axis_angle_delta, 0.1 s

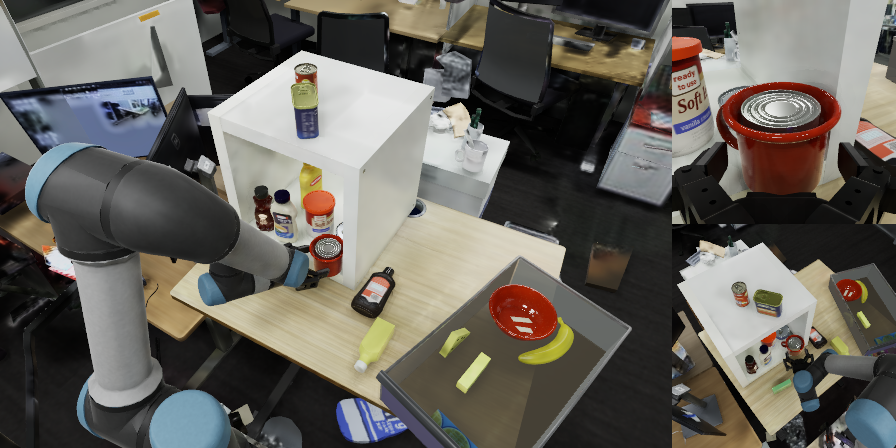R 502 47 90, 84 -47 -27, -49 -87 0, 85. Camera -135 -339 975, 62 32 -71, 46 -89 0

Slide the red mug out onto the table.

position: 1.0 -0.5 -0.5; rotation: 0.15 0.96 0.23 0.3; gripper: 8.5
